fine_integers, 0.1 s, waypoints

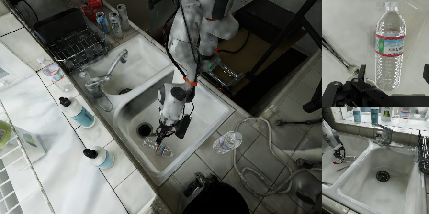R 586 257 -128, 34 12 -93, 86 36 36, 86. Camera 737 434 723, -28 -36 -89, -78 62 0
58613,25726,-12753,16029,24093,4283,8586

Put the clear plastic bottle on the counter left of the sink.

59457,25821,-13753,15915,24125,4491,8589
